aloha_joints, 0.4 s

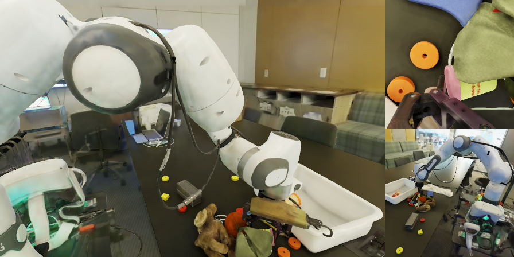R joints -25 58 19 -90 -21 140 -43, 645 -77 31, -9 8 -99, -71 70 12, 74. Camera 262 -432 552, 39 87 -30, 91 -42 -6
[-0.439, 1.016, 0.332, -1.578, -0.363, 2.447, -0.752, 0.89]

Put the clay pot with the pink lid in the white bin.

[-0.422, 1.033, 0.313, -1.572, -0.385, 2.489, -0.729, 0.88]
